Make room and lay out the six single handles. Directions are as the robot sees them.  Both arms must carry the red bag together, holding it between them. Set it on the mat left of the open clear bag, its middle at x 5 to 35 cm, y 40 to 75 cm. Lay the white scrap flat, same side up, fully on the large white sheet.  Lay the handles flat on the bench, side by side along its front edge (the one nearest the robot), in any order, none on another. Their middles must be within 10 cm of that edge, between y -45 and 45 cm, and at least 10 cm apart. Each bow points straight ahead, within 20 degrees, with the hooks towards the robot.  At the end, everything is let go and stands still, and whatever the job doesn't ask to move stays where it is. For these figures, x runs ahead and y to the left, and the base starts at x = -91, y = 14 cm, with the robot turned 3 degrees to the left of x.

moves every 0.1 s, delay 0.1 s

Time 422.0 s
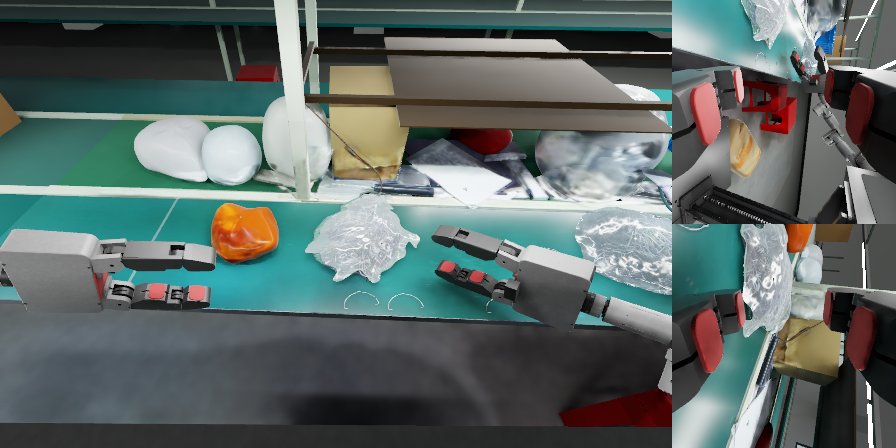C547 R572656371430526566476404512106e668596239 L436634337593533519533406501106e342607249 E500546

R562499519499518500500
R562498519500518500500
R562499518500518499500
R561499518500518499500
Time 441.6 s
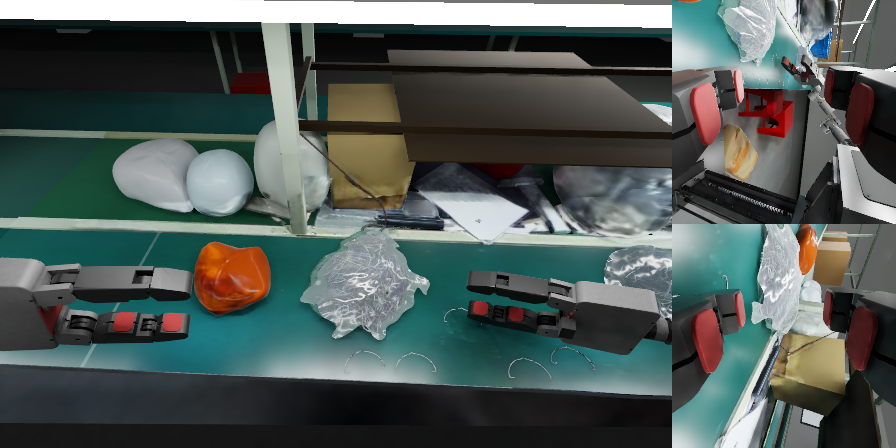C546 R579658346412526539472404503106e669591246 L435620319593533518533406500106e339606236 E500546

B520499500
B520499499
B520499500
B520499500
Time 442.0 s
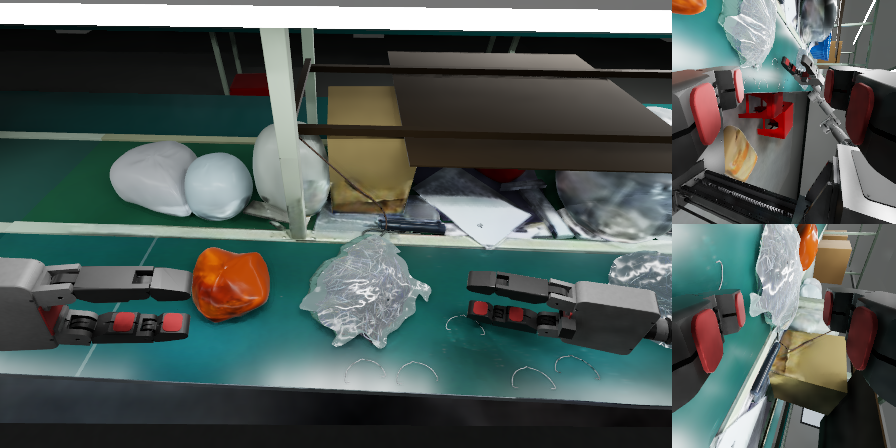C546 R580658346411526538472404502106e670590247 L437620318593533519533406501106e341606234 E500546

B520499500
B520499500
B520499500
B520499500
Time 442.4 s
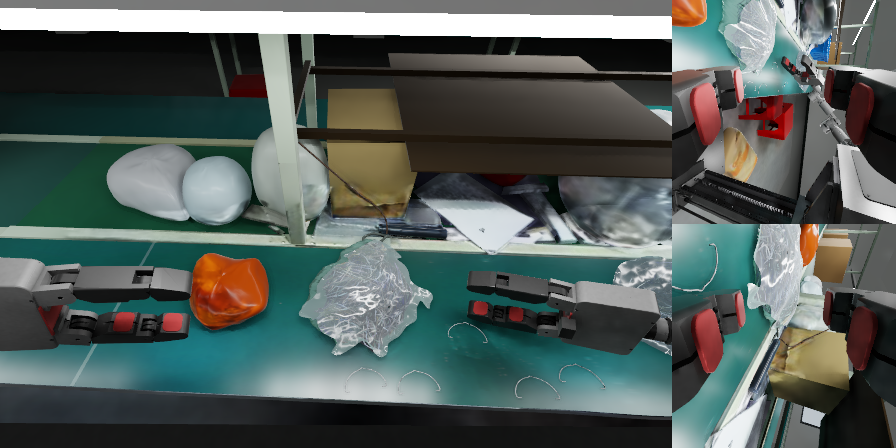C546 R576656353411526538472404502106e667589253 L433618325593533519533406501106e337604240 E500546

B515499500
B510499500
B506499500
hold
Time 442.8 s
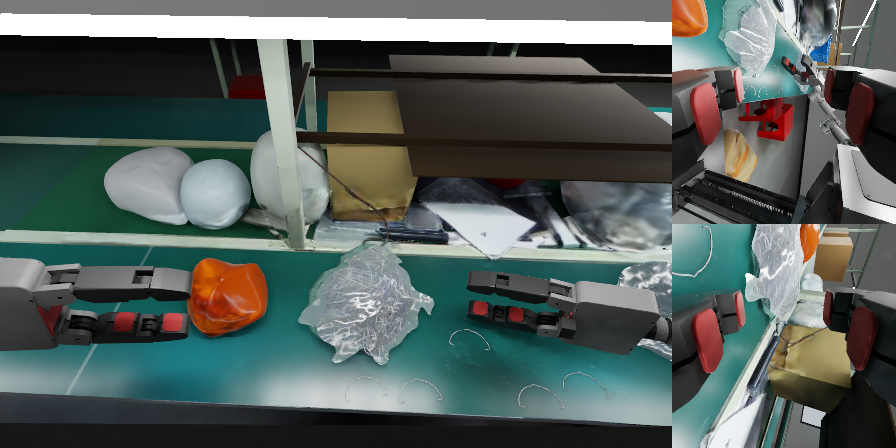C546 R580655346411526538472404502106e671588246 L437617317593533519533406501106e341603233 E500546

hold
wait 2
R500506501
R500511501
R498515501
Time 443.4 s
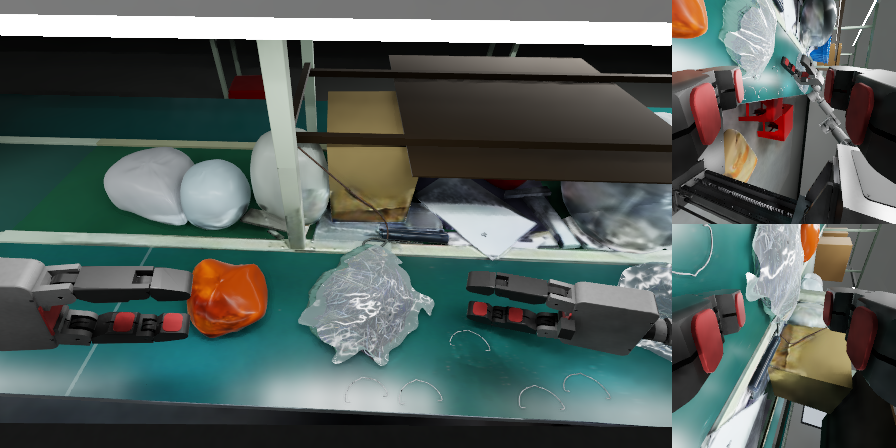C545 R580660347411527538472404503106e669592249 L437620319593533519533406501106e340606235 E500546

R498518501
R498514500
R499508500
R499504500
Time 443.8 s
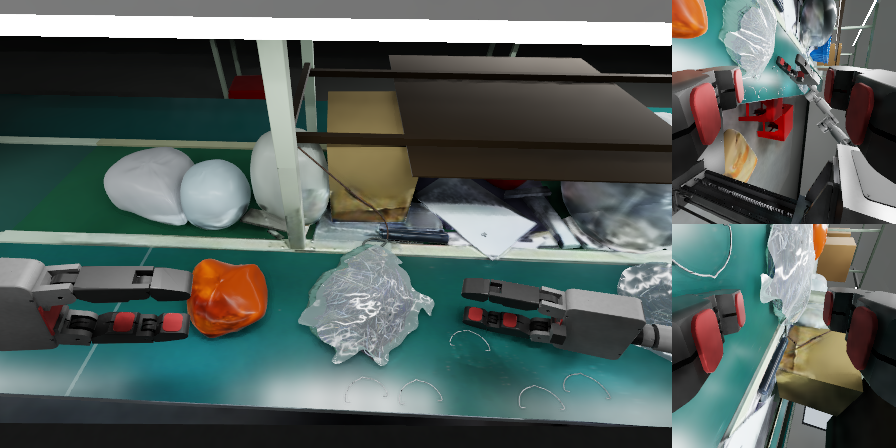C545 R579665348411526538473404503106e667595251 L437620319593533519533406501106e340606235 E500546

R500503501
hold
hold
hold
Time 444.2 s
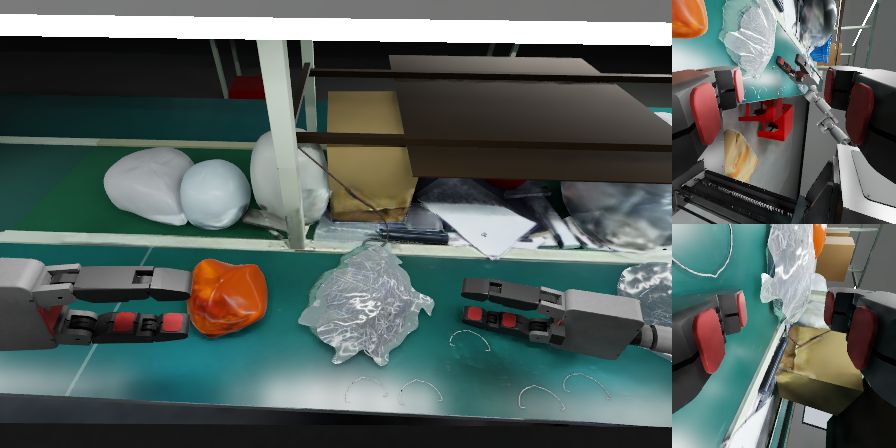C545 R579666348411526538473404503106e666596251 L437620319593533519533406501106e340606235 E500546

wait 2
R499501498501500500500
R499500497
R497500494501499500500
R496500492
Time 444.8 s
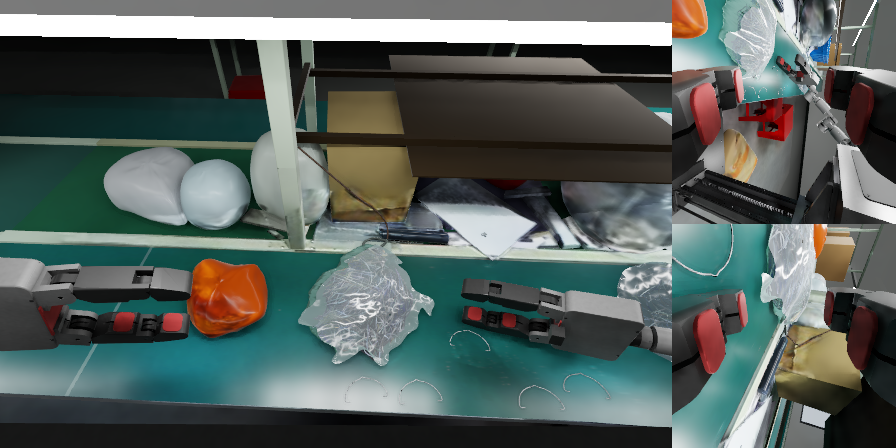C545 R579666347411525539473404500106e666596250 L437620319593533519533406501106e340606235 E500546

R495501489499498500500
R495501486
R497500491
R497501491500498500500
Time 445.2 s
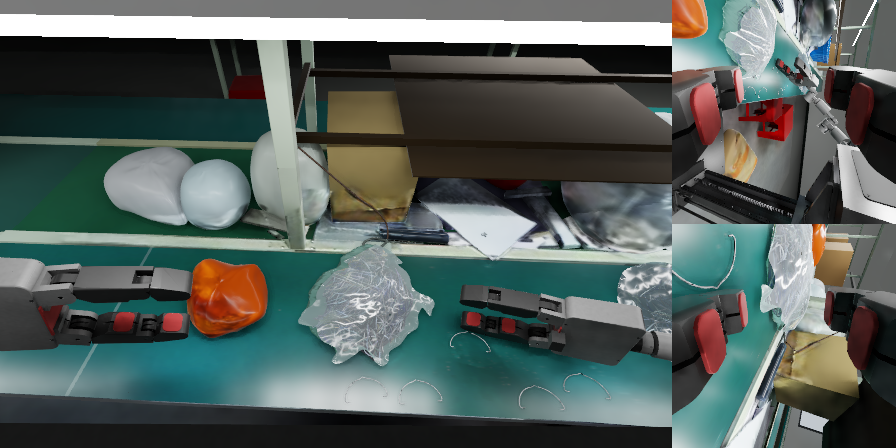C545 R577666343410526536473404501106e667595249 L437620319593533519533406501106e340606235 E500546

R496501490500496500500
R497500491500497500500
R497500492500498500500
R497500492499497500500
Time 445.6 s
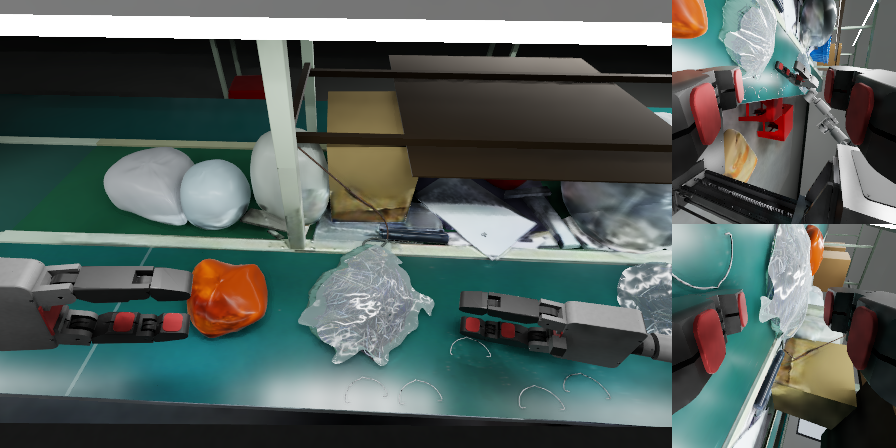C545 R576666340409526533472404499105e667595249 L437620319593533519533406501106e340606235 E500546

R497501491499497500500
R498500493
R499500495500498500500
R498501494500497500500
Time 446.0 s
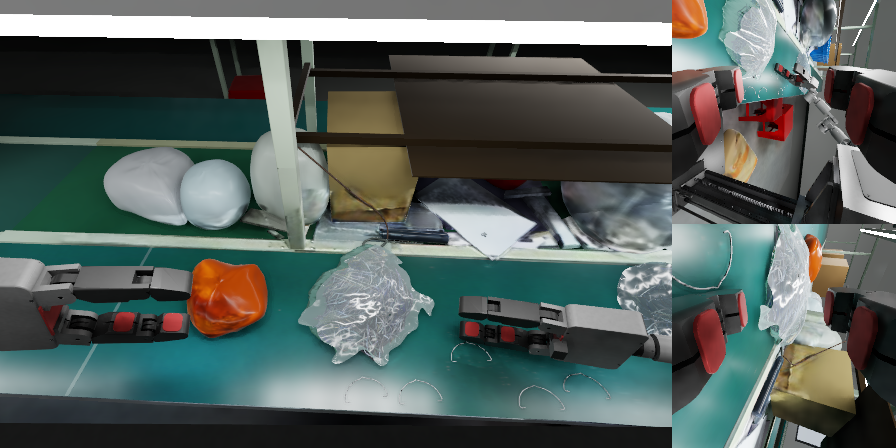C545 R574666337408526529473404498106e667595250 L437620319593533519533406501106e340606235 E500546

R498501493
R498500494499498500500
R499501495
R498500495499498501500
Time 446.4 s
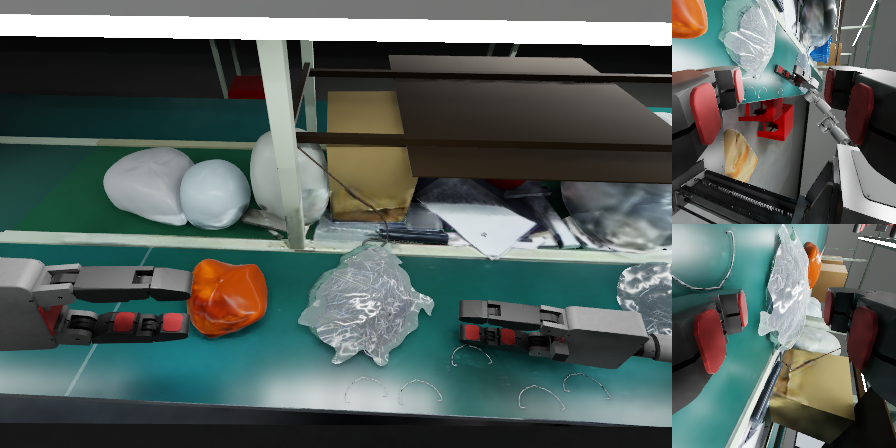C545 R574666334407526527473404497106e667595251 L437620319593533519533406501106e340606235 E500546

R499501497
R498500496500499500500
R499500496
R499501496500498500500
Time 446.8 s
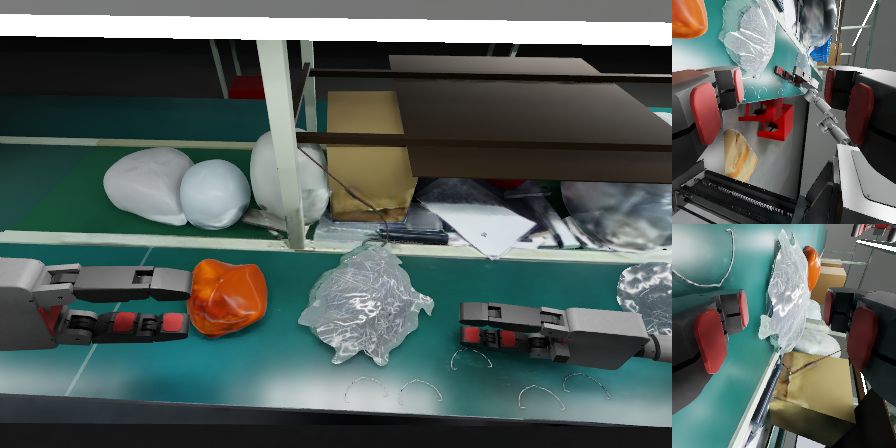C545 R573666333407525526473404497106e666596251 L437620319593533519533406501106e340606235 E500546

R499501496
R499500496
R499500496499499500500
R499501496
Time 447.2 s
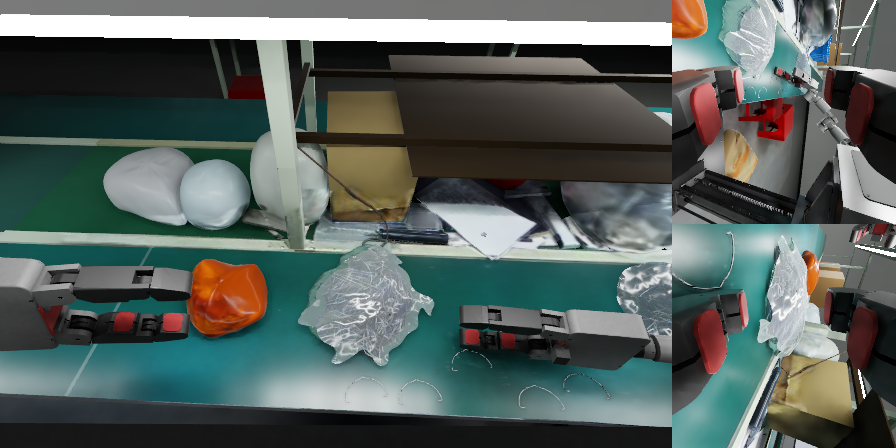C545 R573666332406525524473404496106e666596252 L437620319593533519533406501106e340606235 E500546

R500500497500499500500
R500500496
R499500496500498500500
R499501496
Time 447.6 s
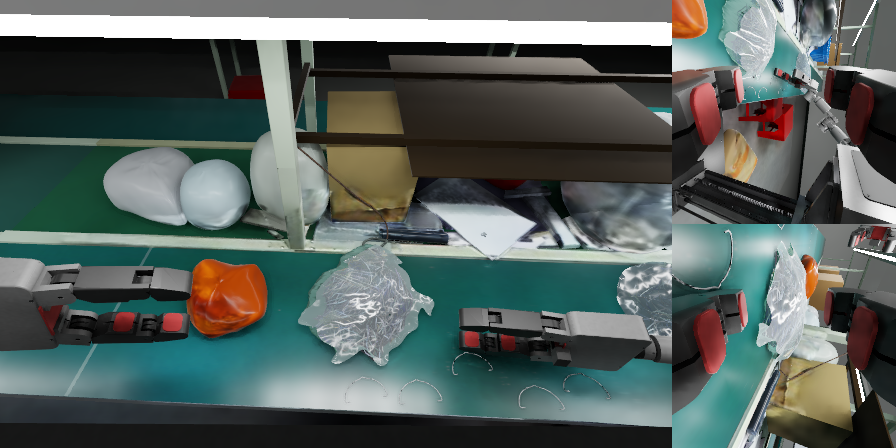C545 R573666330406525522473404495106e666596252 L437620319593533519533406501106e340606235 E500546

R500501498
hold
hold
hold
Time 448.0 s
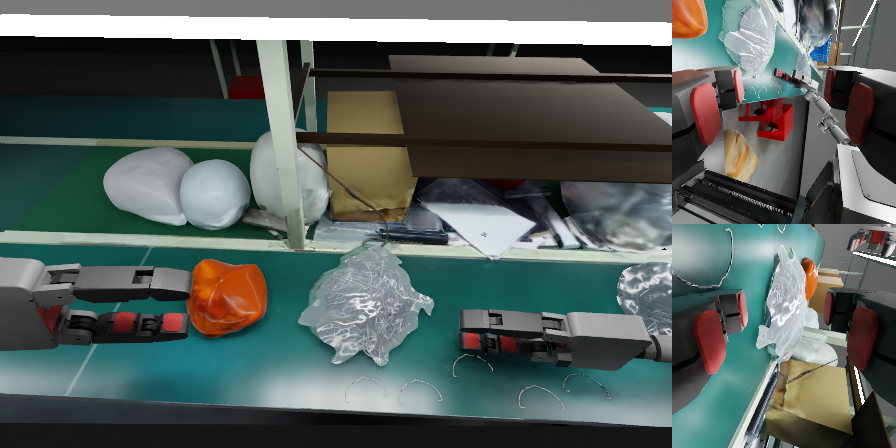C545 R572666330406525521473404495106e666596252 L437620319593533519533406501106e340606235 E500546

R500500499
R500499498499501500500
R499499495
R499501492
R499501491
R499500490
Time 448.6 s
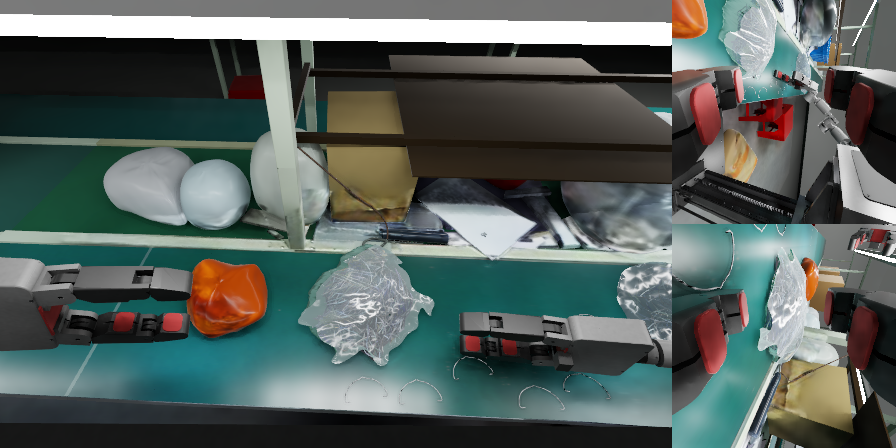C545 R572666327406526522473404496106e667595249 L437620319593533519533406501106e340606235 E500546

R499500492
R500501493
R500500493500501500500
R499501493
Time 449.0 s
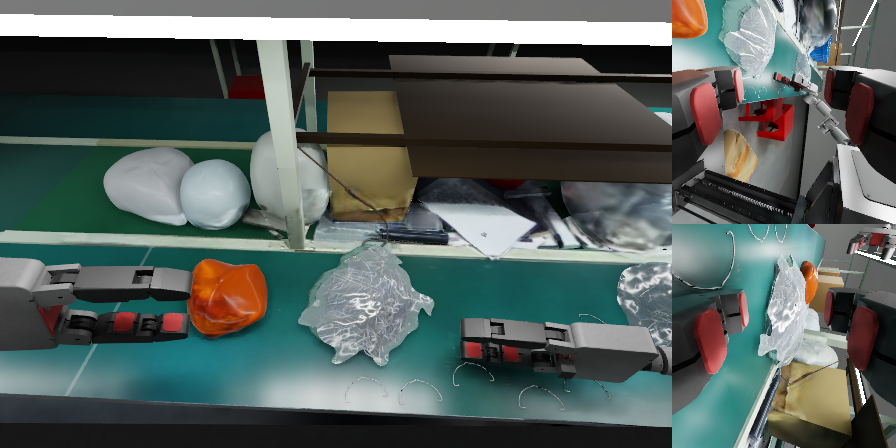C545 R572666324406526523473404496106e669593247 L437620319593533519533406501106e340606235 E500546

R499501494
R500500495500502500500
R500501495499503500500
R500501495499503500500
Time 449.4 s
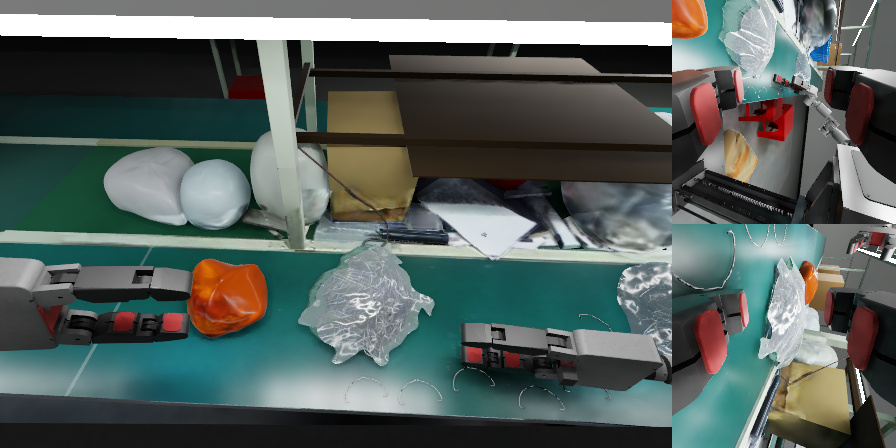C545 R571666322407526525473404497105e670592243 L437620319593533519533406501106e340606235 E500546

R500500496500503500500
R501501496
R501501497500502499500
R500500497
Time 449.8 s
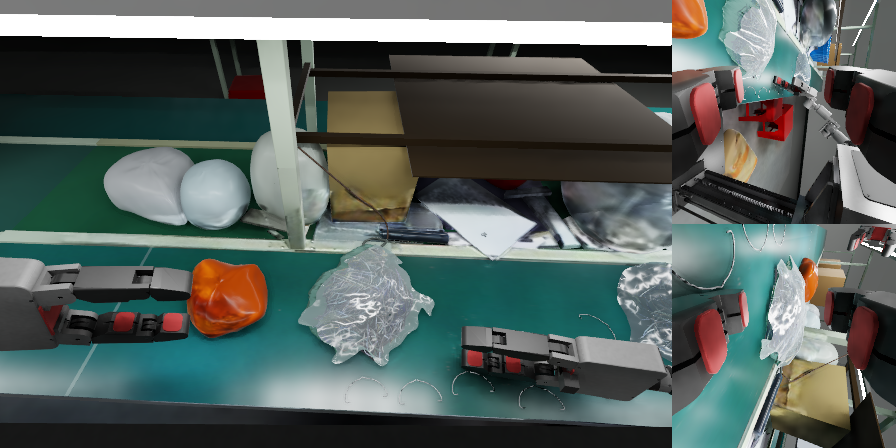C545 R571666320407526528473404498106e671590239 L437620319593533519533406501106e340606235 E500546

R501501497500502500500
R500500497500502500500
R500500496500503500500
R501501496
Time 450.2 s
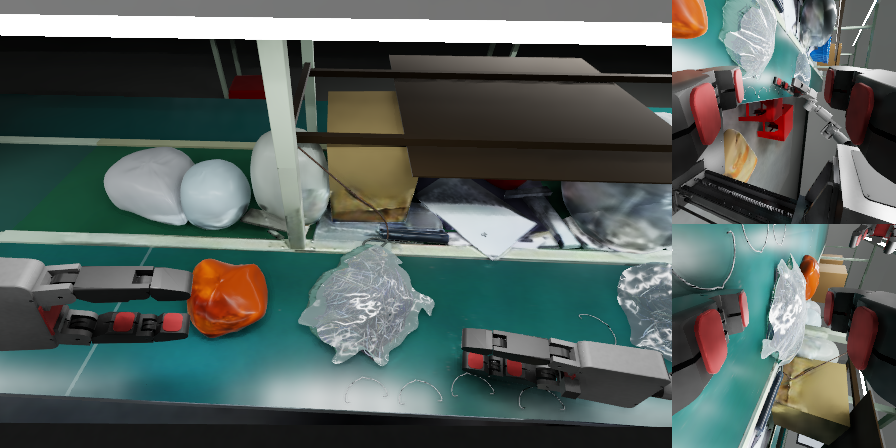C545 R571666319408526531473404499106e672588237 L437620319593533519533406501106e340606235 E500546

R501501496500502500500
R500500498
R500501498500502500500
R500500497
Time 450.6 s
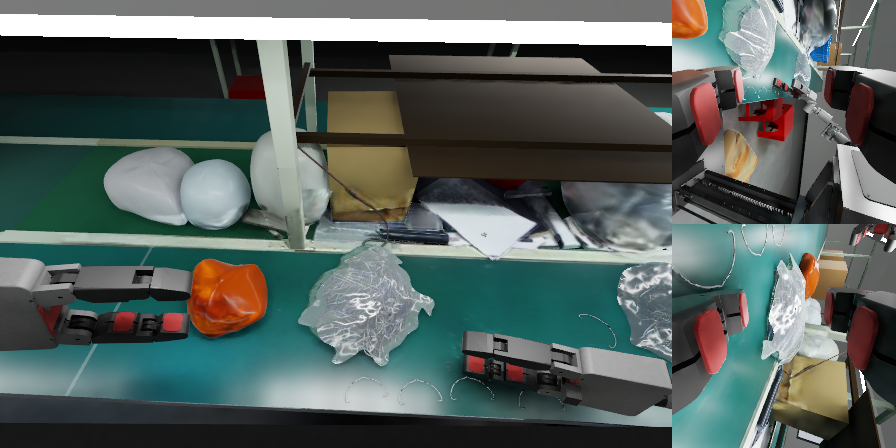C545 R571666318409525533473404500106e673587234 L437620319593533519533406501106e340606235 E500546

R501500498
hold
hold
hold
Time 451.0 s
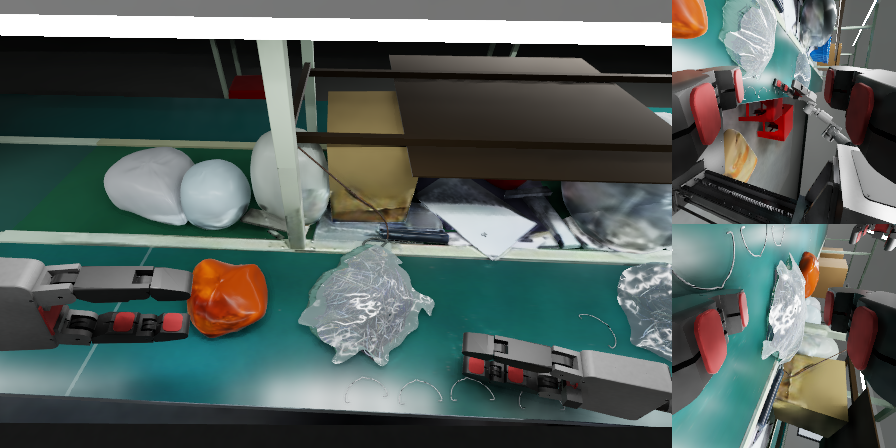C545 R571666317409525533473404500106e673585233 L437620319593533519533406501106e340606235 E500546

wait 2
R501493502
R501486505
R507471505496503502500
R511457503493505504500
R519462499488509508500
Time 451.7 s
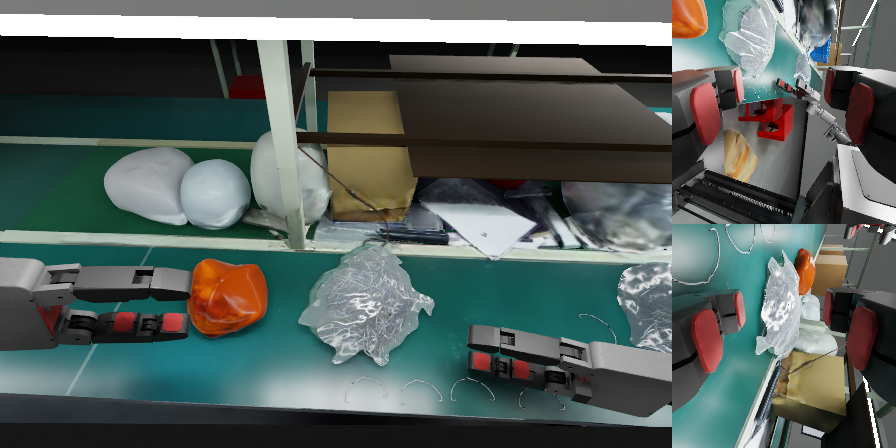C545 R573655318410525535476403506106e675578231 L437620319593533519533406501106e340606235 E500546

R524471496484512511500
R527479497483515512500
R529483500484516512500
R530487501486517512500
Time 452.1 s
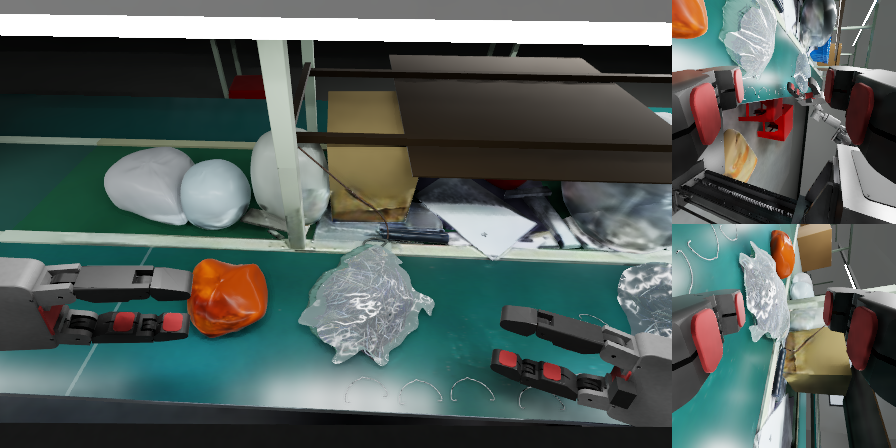C545 R584646317414519548496405532106e678565228 L437620319593533519533406501106e340606235 E500546

R531489503486518512500
R532492506487519512500
R533494507488519512500
R534496508490519513500
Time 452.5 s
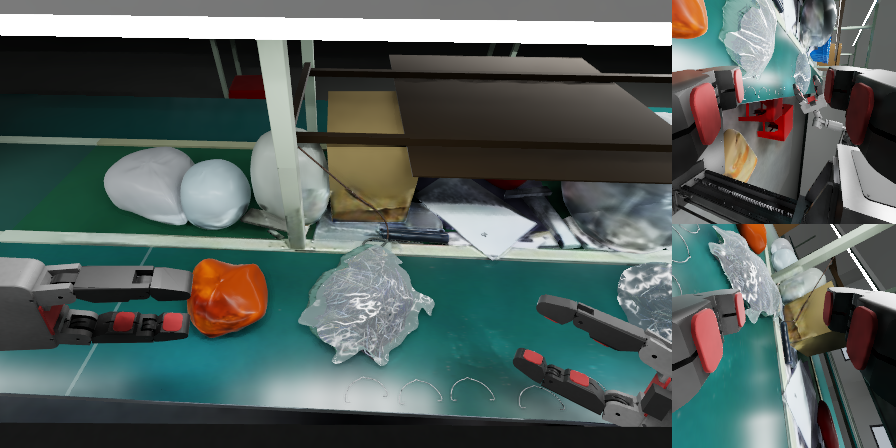C545 R597641319426515566523414546106e679559228 L437620319593533519533406501106e340606235 E500546

R534497509491520513500
R533498509492521513500
R534499510493521513500
R535501512494521513500
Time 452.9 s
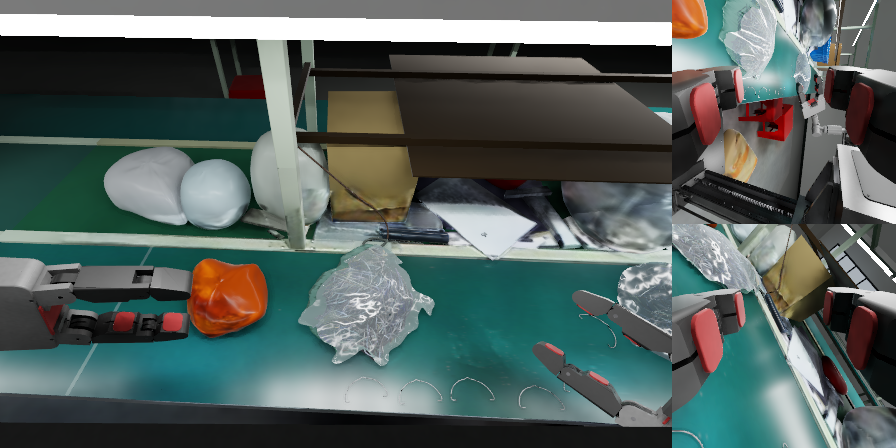C545 R611640322446511583552426544106e678560226 L437620319593533519533406501106e340606235 E500546

R536502513495522513500
R535503513496522513500
R535504513497522512500
R536505514499523511500
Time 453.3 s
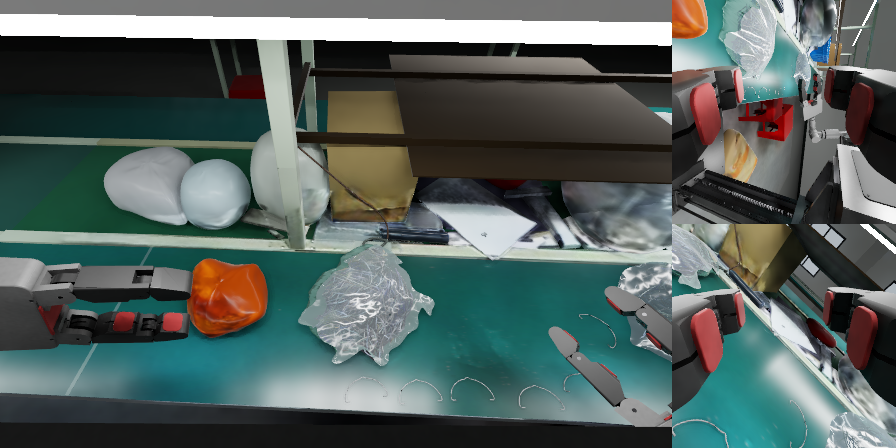C545 R625641327472509596576441527106e676567219 L437620319593533519533406501106e340606235 E500546

R536505514500524511500
R535507515500524510500
R534507516500524509500e483538481
R534508516501525507500e477545482
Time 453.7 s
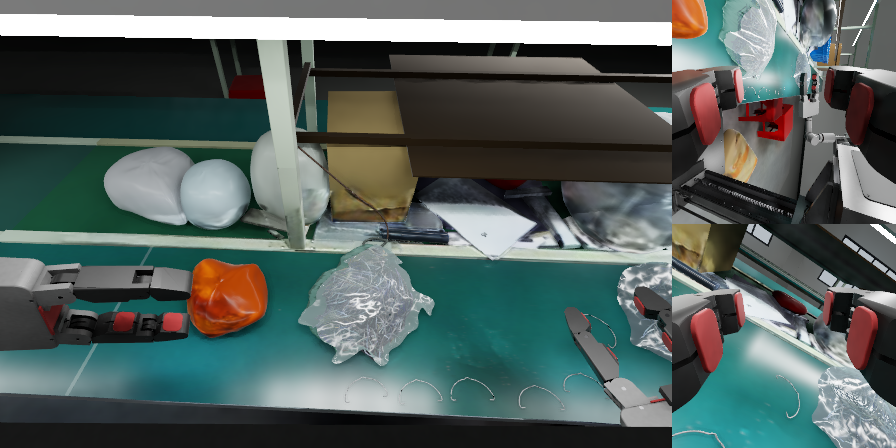C545 R640644333506507600588453498106e670581210 L437620319593533519533406501106e340606235 E500546

R533508516501525506500
R531509517501525504500
R531510517500526502500
R529511517499526501500
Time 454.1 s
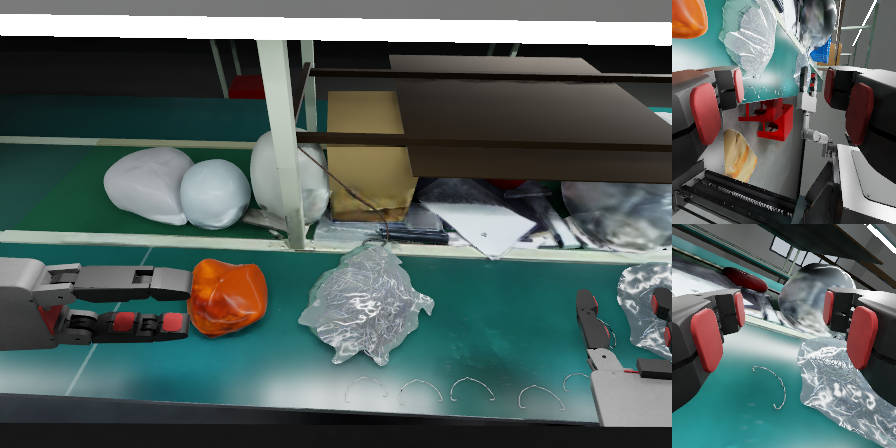C545 R653647340541507591584457466106e655603208 L437620319593533519533406501106e340606235 E500546

R526510517498525500500
R523511517496525497500e434557532
R520511516494524496500e432549545
R515511515491522496500
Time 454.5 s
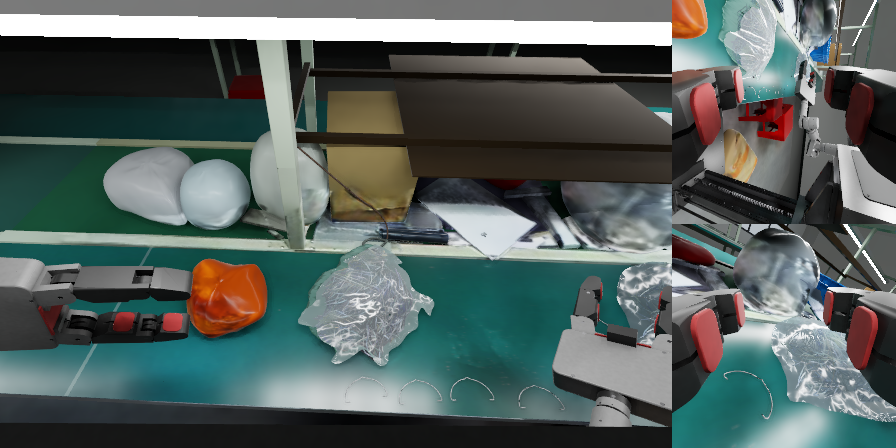C545 R663652347570509570565451441106e631625220 L436620319593533519533406501106e340606235 E500546

R512509514488521495500
R507508513485519494500
R504507512483517494500
R500506510481515495500
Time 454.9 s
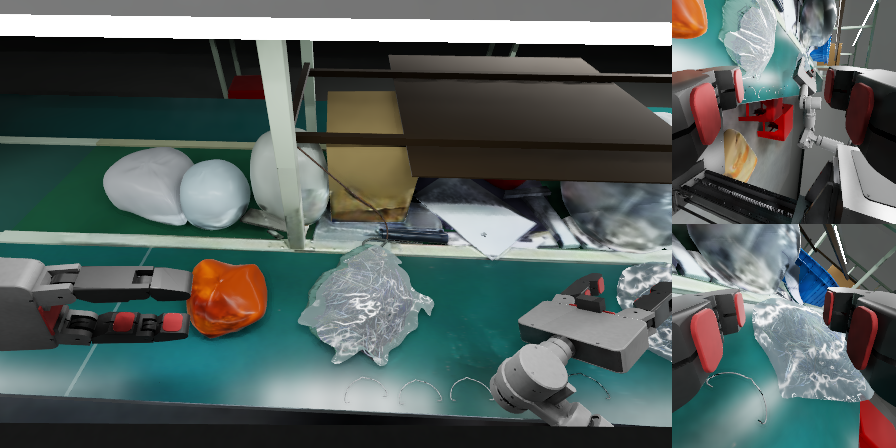C545 R667655352588514546542433439106e610632245 L436620319593533519533406501106e340606235 E500546

R497506508479513496500
R493505507478510497500
R492503506477508497500
R490502504476505498500
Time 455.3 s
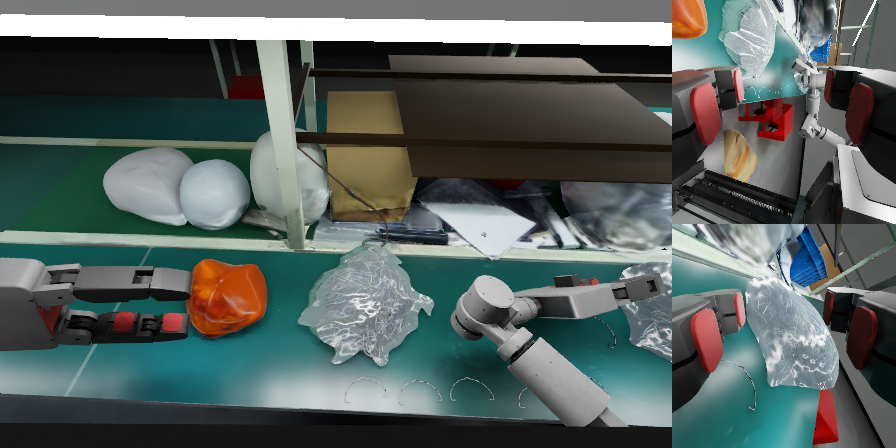C545 R666657355595520526529414459106e597626268 L436620319593533519533406501106e340606235 E500546

R487502503475504499500
R487503502478502500500
R487501502481501500500
R491500500487500500500e496484520
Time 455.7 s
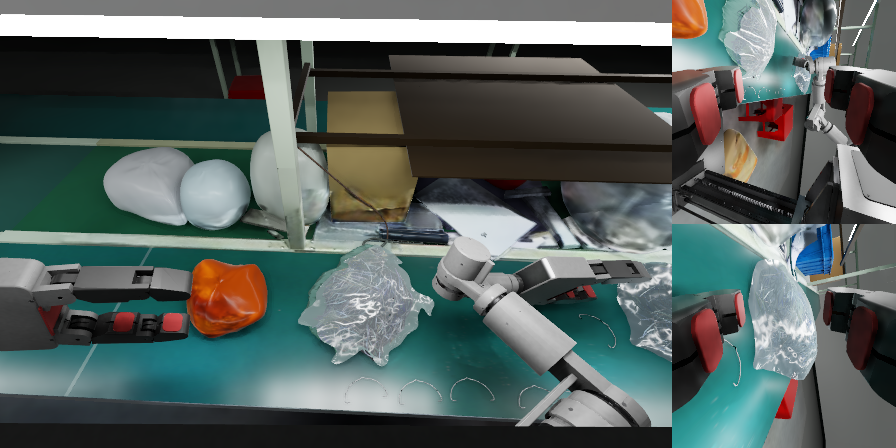C545 R661658356596525515527405488106e590619281 L436620319593533519533406501106e340606235 E500546

R494500500491500501500e500488514
R498501499496500500500
hold
hold
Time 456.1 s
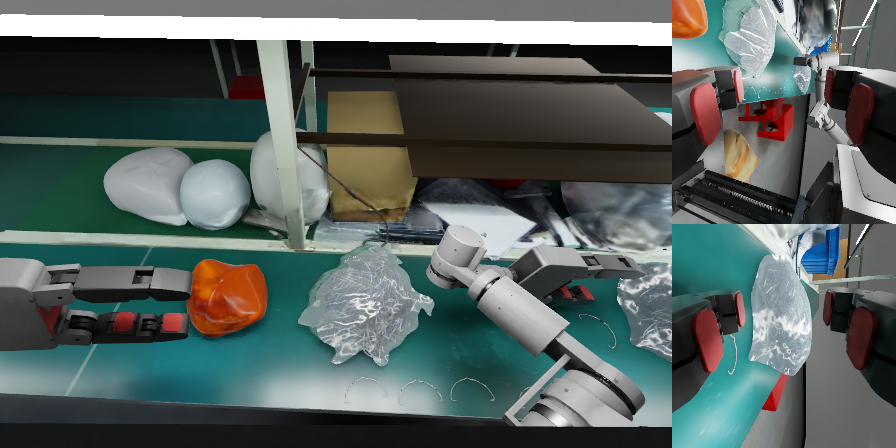C545 R659658356595527513528404495106e589615285 L436620319593533519533406501106e340606235 E500546

hold
hold
R501506501
R501511502
R501516504
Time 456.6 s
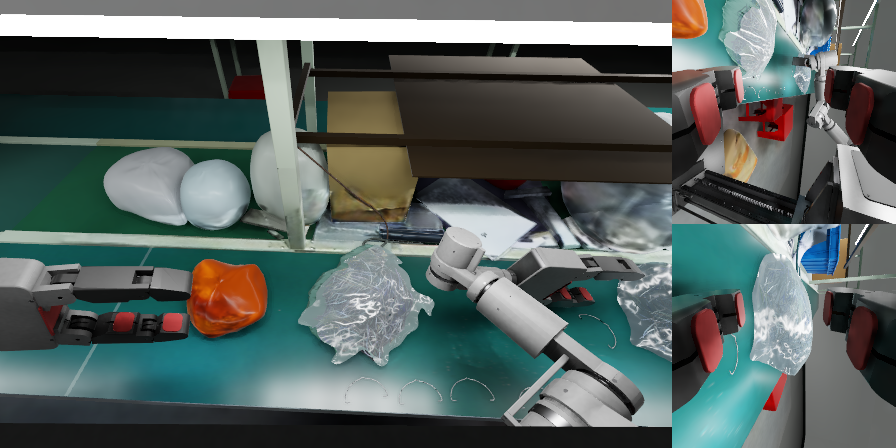C545 R660661356596526513527404495106e588615285 L436620319593533519533406501106e340606235 E500546

R501518504
R500514502
R500508501
R500504501e500494506
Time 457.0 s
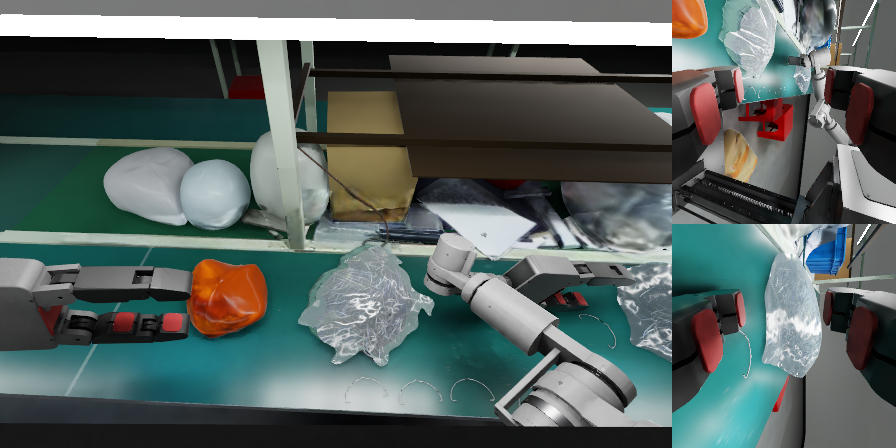C545 R660666357596526513527404495105e586613287 L436620319593533519533406501106e340606235 E500546

R500503501e501494506
R499503499
hold
hold
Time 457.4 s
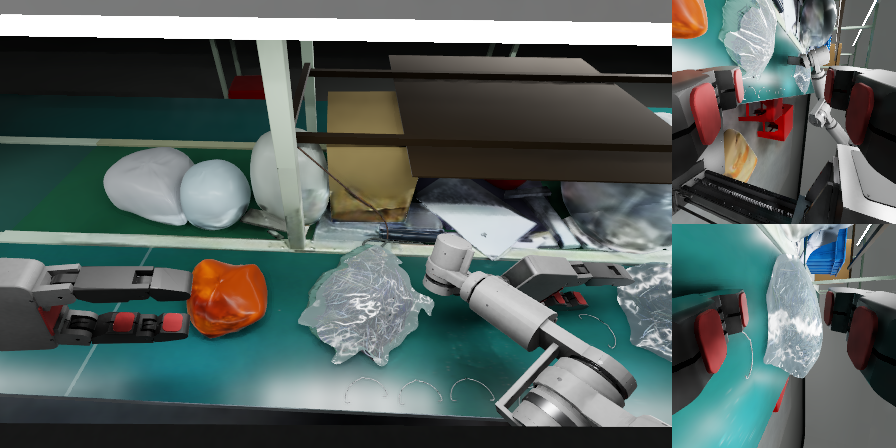C545 R660666357596526513527404495106e586612288 L436620319593533519533406501106e340606235 E500546

hold
R501501499
R501501497
R502501494499502500500
R503501492e502498503
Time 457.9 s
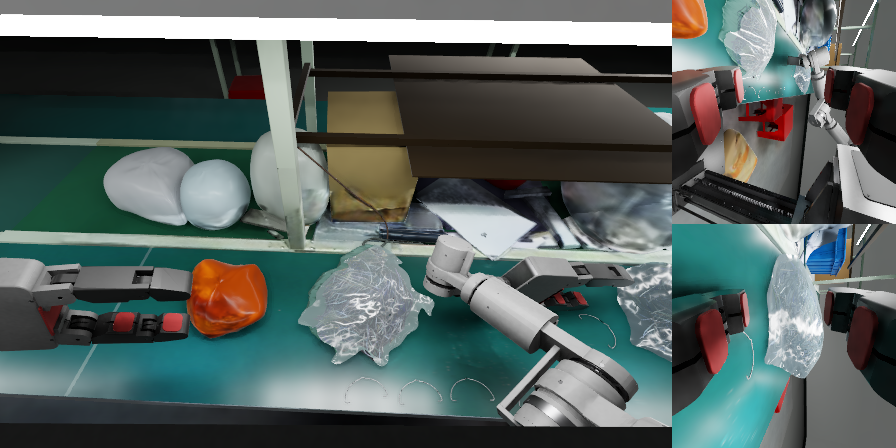C545 R660667356596526513527404494105e587612288 L436620319593533519533406501106e340606235 E500546

R503500491500503500500
R505501487500503501500
R505500488499503500500e506503498
R506501487498503500500e503500500
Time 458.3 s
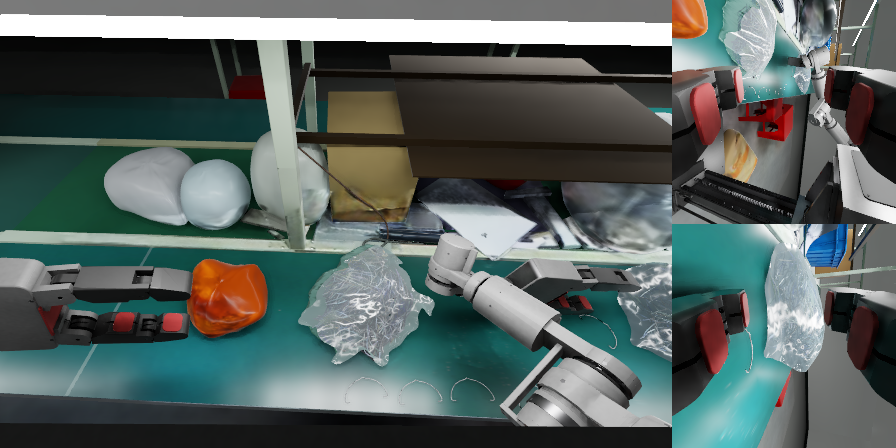C545 R662666352596526509527404492106e588612288 L436620319593533519533406501106e340606235 E500546

R503500493
R503500492499501500500
R503500491
R503501492499501500500
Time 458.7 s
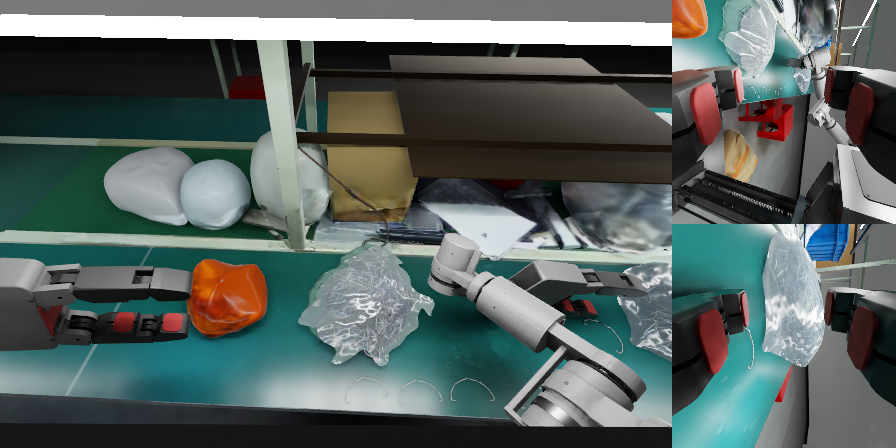C545 R663667349596527507528404492106e590613288 L436620319593533519533406501106e340606235 E500546

R503501493e504500500
R503500493500501500500
R503500492
R502500494
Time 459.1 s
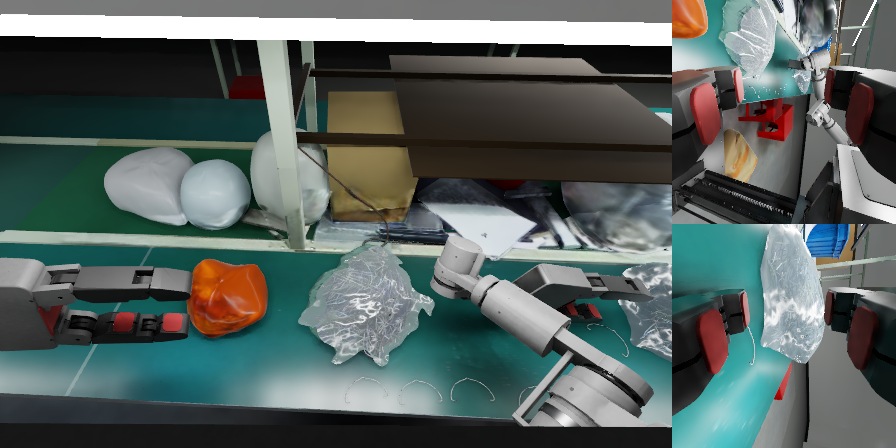C545 R664666347596527506528404491106e593614286 L436620319593533519533406501106e340606235 E500546

R502501495
R502501495499501500500
R503500494e503499502
R502500495
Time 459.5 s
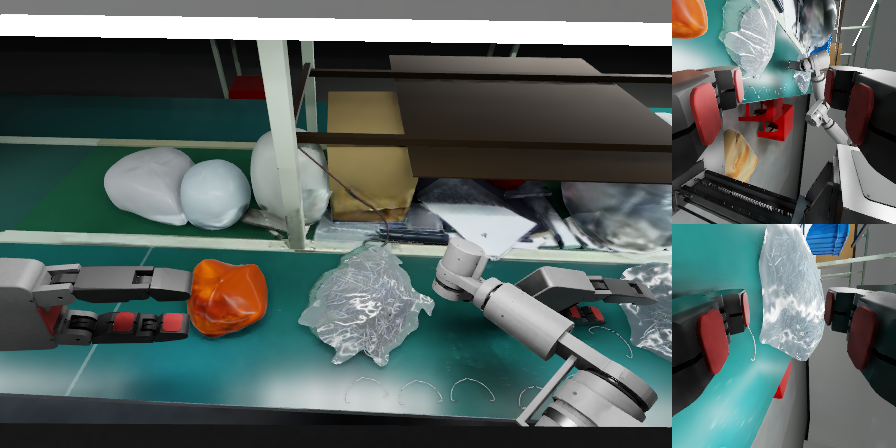C545 R665667345596527506527404491106e594615286 L436620319593533519533406501106e340606235 E500546

R502501495
R501501497
R501500497
R502500496
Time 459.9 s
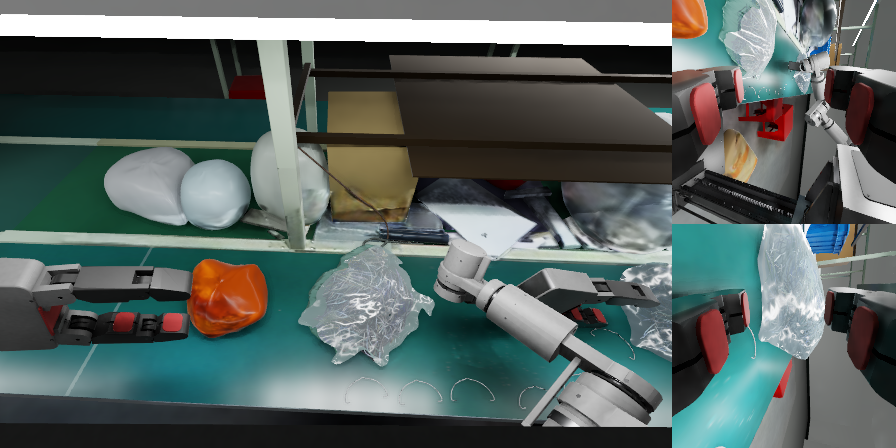C545 R665667344596527506528404491105e596616285 L436620319593533519533406501106e340606235 E500546

R502500495
R502500496499501500500e502498502
R502500496e502497503
R502501496
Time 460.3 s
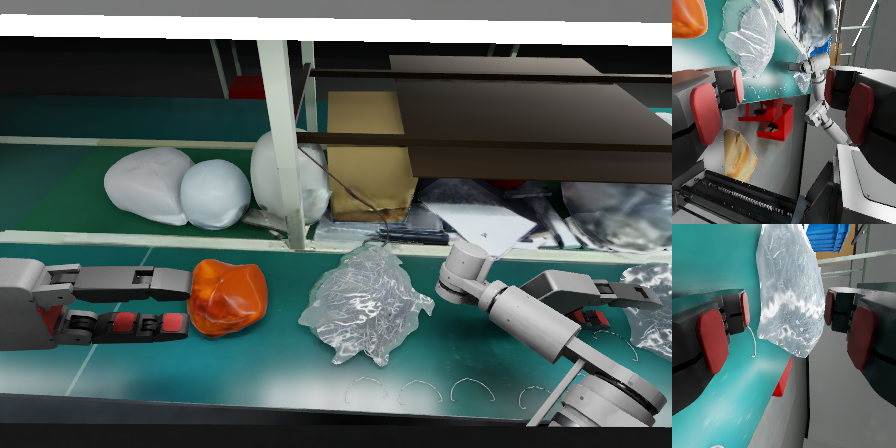C545 R666667343596527505528404491106e597616285 L436620319593533519533406501106e340606235 E500546

R502501496
R501500496
R501500496
R501501496
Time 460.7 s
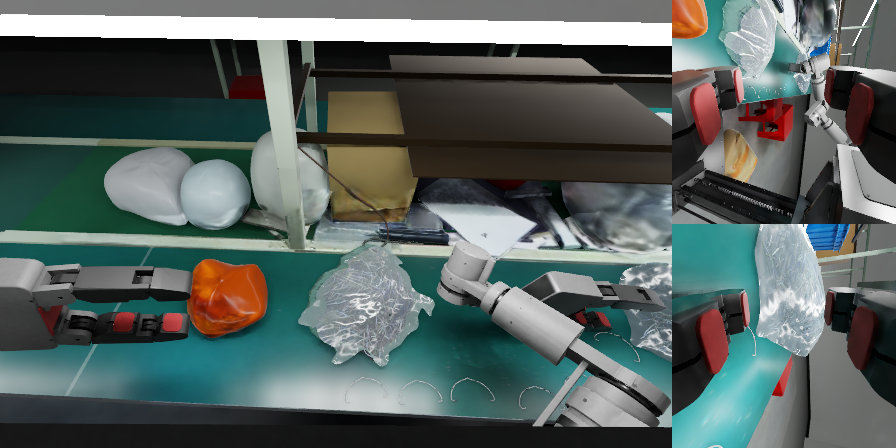C545 R666667341596527505528404490105e598617284 L436620319593533519533406501106e340606235 E500546

R501500498
Re499497503
Re498497504
hold
